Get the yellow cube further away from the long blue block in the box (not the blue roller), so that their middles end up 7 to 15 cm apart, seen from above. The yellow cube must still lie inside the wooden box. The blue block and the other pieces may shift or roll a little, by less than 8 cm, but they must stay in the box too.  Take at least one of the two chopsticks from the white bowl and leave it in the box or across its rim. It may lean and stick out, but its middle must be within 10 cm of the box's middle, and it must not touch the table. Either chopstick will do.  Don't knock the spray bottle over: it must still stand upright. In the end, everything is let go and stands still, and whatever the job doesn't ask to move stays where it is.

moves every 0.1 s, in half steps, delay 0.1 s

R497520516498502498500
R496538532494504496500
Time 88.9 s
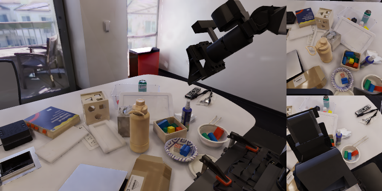C527 R545559393450568554574501567075

R493562549490506493492
R492586559485506489492
R490596559483504487500
R490572541487500491500
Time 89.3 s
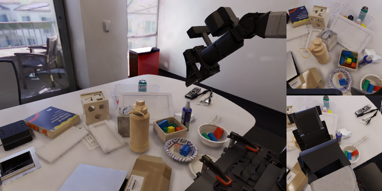C527 R544567401456571554578501562068

R490570539488500493494
R489572543488498493495
R487584555485500491500
R491570545488500493500
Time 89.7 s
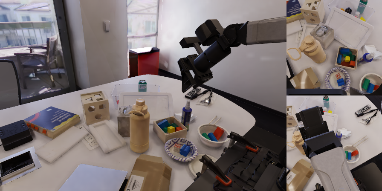C527 R544577408460576551580501560061

R489564545490500495495
R487560549490500495495
R484570559490500495500
R489566545490498495500
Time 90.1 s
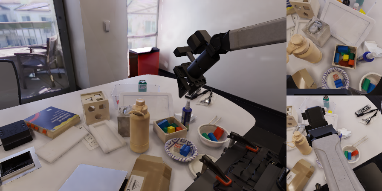C527 R542585416464580549582501557057

R492572541488498493494
R491570545486500493494
R487578557486500493500
R492572541488500493500
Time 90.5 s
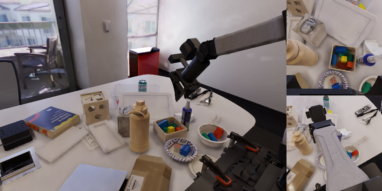C527 R541593424468583546583501555051

R498578534486500493495
R496580534483500491495
R493588547483502491500
R500580530483502491500
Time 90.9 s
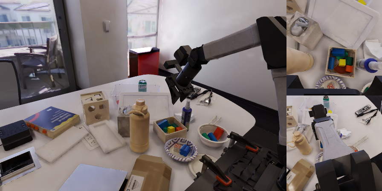C527 R539602433471585543584501554046

R507588520481502489500
R507594520479502487500
R506602528479504487500
R513594511479504487500
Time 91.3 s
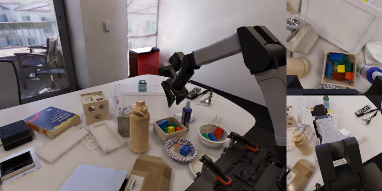C527 R536611440473587541585501552046

R520600499475506484500
R520596497475506484500
R516594503477506485500
R522592495477506485500
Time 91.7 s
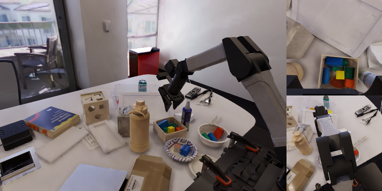C527 R535621445476589538586502551046

R527582484477506485500
R527572482479506485500
R525566480479506487500
R523562483481506487500
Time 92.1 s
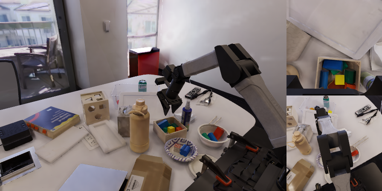C527 R535627447478591534586502551046

R525562478481506487500
R529562476481506487500
R529562476481506485500
R529562478481506485500
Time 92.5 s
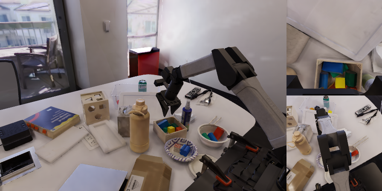C527 R534630448479592533587502550046

R529558478483506487500
R530554474483506487500
R530548472483506487500
R530548472483504489500
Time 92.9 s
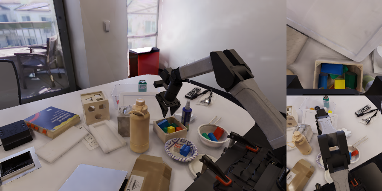C527 R534631449480592533587502549046

R530548472483504489500
R528548472483504489500
R526542472485504489500
R519528479490502493500
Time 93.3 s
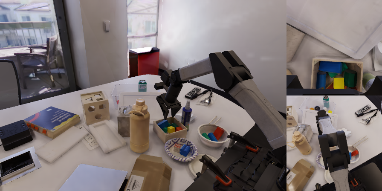C527 R537636446484595528588501548046

R507508490
R500496500
R498494502
R498496502
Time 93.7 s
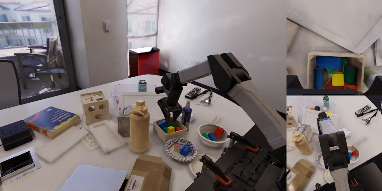C527 R538638445485596526588501547046

R498496502
R498496502
R498496502
R498496502
R498496502
R498496502
R498496502
R498496502
R498496502
hold
R498496502
R498496502
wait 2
R502502502
R504508504500502500500
R506512506
R508516507
R506518508500502498500
R504524506
R502530504
R500536504498502498500
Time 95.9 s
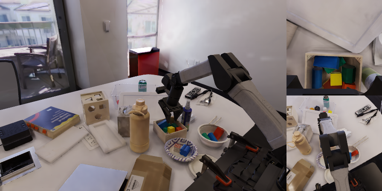C527 R539638445486596526588500547046

R500540504
R500544504
R500544506496500498500
R498540508
R499538510
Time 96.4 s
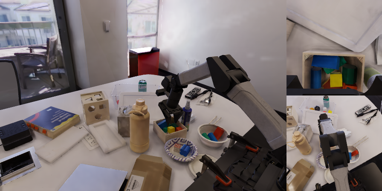C527 R539641445487596524588501547046

R500538506
R498540506
R498540508498500498500
R495538508
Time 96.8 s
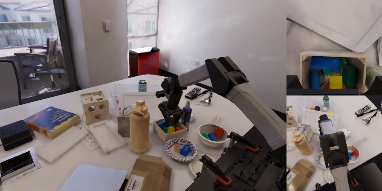C527 R540644445487596523589500547046

R492534506
R496530500
R496526500
R496526500
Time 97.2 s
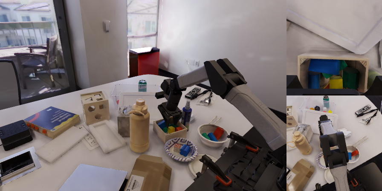C527 R539645445487596523589500547046

R496526500
R496526500
R496526500
R498522500
R498514502
R500510502
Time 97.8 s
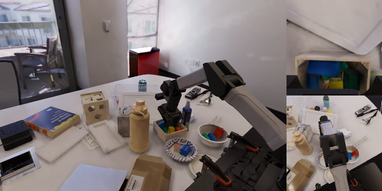C527 R539647446488597523589500546046

R500500500
R500500500
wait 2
R500502500500500500488
R502504500500500500488
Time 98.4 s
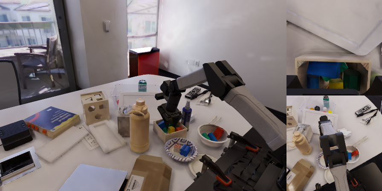C527 R539647446488597523589500546037

R500506500500500500489
R500504500500500500495
R498500502500500502491
R498498502500500502493
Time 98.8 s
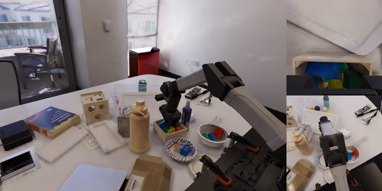C527 R539649445488597523589500546027

R498498500500500502493
R496498500500500502494
R498498500500500502504
hold
R489468515506500504500
R482438527512500507500
R482420527515500509500
R484406527517500509500
R493408508512500507500
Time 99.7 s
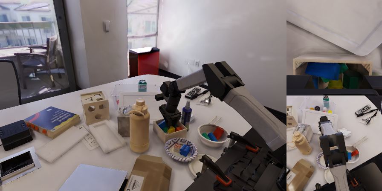C527 R539648446488596523589500546026

R503410492506500504500
R505424480502498502500
R504444472500498500500
R506466462496496498500
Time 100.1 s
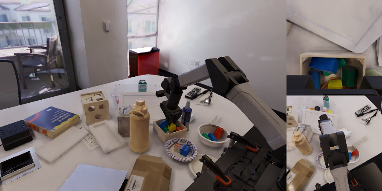C527 R540643444488596524589500546026

R504478460494496496500
R494472474
R491470485500496500500
R493476486
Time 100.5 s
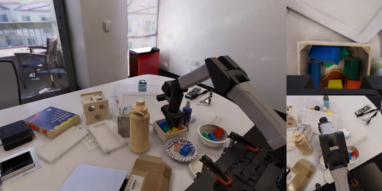C527 R541645439490598519588500547026

R497482486498498500500
R497488488
R496490492
R496494492498498500500
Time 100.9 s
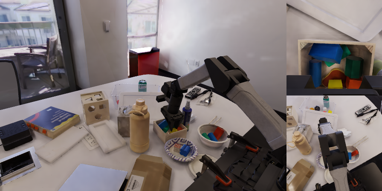C527 R541646438490598519588500547026

R496498492
R496502492
R496508492496498498500
R496506492
R494502492
R496494492
R494488494
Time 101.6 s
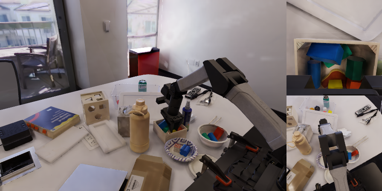C527 R542648438491598517588500547026

R494488494
R494488494
R494488494
R498490496
R500490496
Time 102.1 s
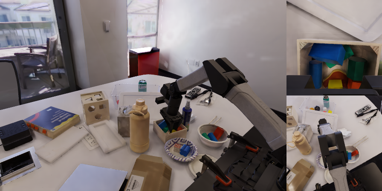C527 R540648438490598518588500548026

R502492496
R502494498
R502494500
R500494502
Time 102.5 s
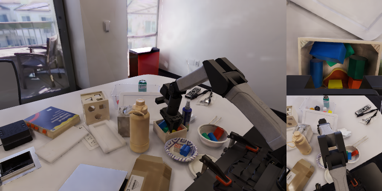C527 R541648437491598516588500548026

R500494502
R500494502
R500494502
R500494502
R500494502
R500494502
R500494502
R500496502
R500496502
R500496502
R500496502
R500496502
R500496502502500500514
R500496502502500500513
R498496502502500502510
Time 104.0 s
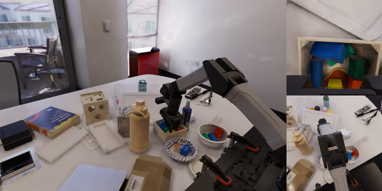C527 R541648437491598516588500548042

hold
hold
hold
R502506498
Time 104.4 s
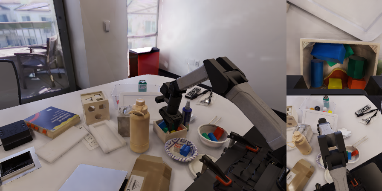C527 R541646437491598517588500548038

R496486506504500502500
R489462517508500505500
R478422535519500511500
R473390548525500514500
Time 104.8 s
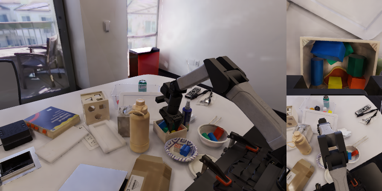C527 R540643438490598519588500548038

R487370541523508513500
R502364530517516511500
R523370509506526508493
R543376489496534504493
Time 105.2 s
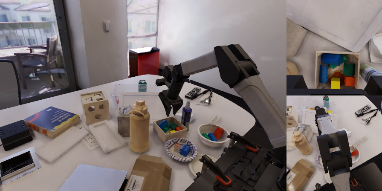C527 R537621444482593532589502545035

R567384486490542503491
R579386489490546503500
R599398506490548503495
R611406517492550502500
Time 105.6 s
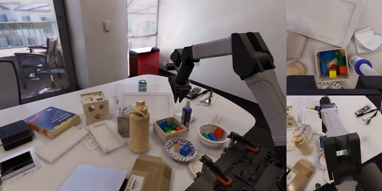C527 R547603444485593533596506526026

R612436523492544502500
R605462520492536502500
R593480516492530500500
R557488509492518500500
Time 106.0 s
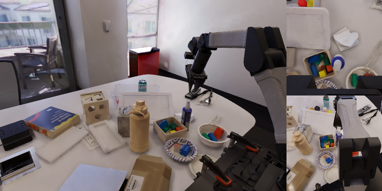C527 R565595449491594534600508505023

R551490517496516502500
R560498524496518504500
R574508527494520504500
R559514520492518502500
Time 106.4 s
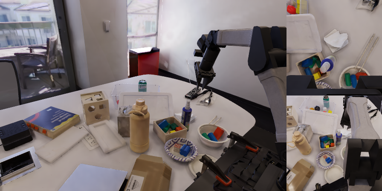C527 R574591452493593536600509497023

R559530522492518504500
R557552520488518505500
R563564522486520507500
R545564519486516507500
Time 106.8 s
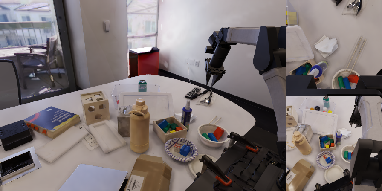C527 R585590456496592538599510487023

R549572521488520507500
R546578523491522509500
R550586529493524510500
R532580526493518508500
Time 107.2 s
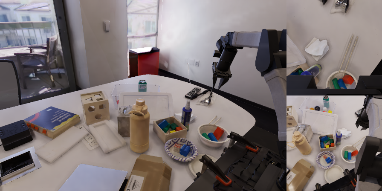C527 R594595458499593536597511476023

R534598524493520508500
R531610520493522508500
R533622520495524510500
R525610516493518508500
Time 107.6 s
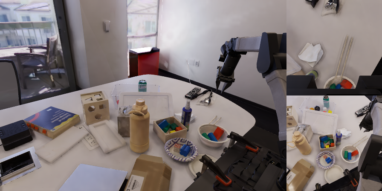C527 R600603460500593535593512466023

R525614516493520508500
R523616521497520508500
R525626518497524508500
R519612513495518508500
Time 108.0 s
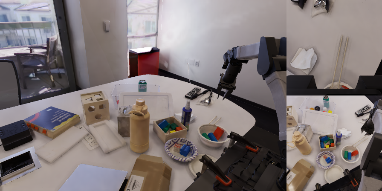C527 R605613462502594535589514458023

R517616513494520506500
R511610513494518506500
R507610514496518506500
R509608509494518506500
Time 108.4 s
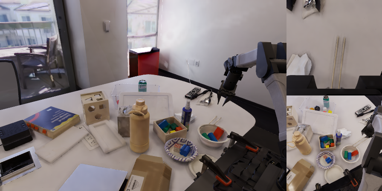C527 R607623464502594535586516451023

R510598505494516504500
R510588503494514504500
R508582503494512502500
R506578502494510502500
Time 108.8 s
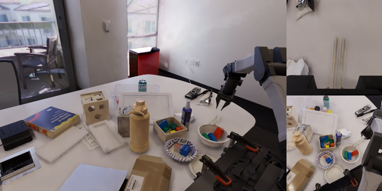C527 R608629466503594535582517446023

R504576500492510502500
R504572500494510502500
R504570502494510502500
R504566506496508502500
